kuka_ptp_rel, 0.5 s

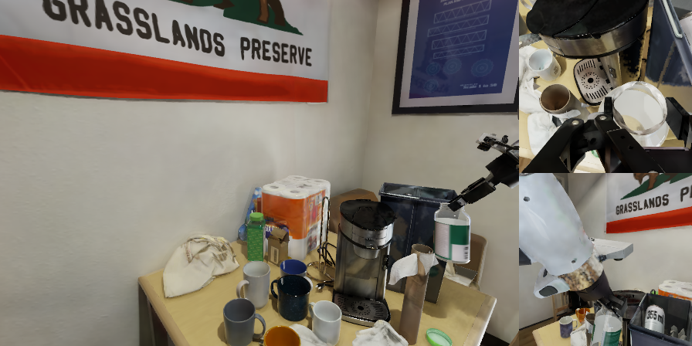R joints -23 -19 -12 -143 48 139 101, 470 -225 365, 62 22 -76, 21 -97 -12, 50. Camera 299 584 600, 76 -61 -22, -63 -78 0

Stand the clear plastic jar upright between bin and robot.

PTP_REL {A1 6.48, A2 15.53, A3 -8.62, A4 -2.59, A5 40.32, A6 4.30, A7 -46.89}
GRIP(10.2)
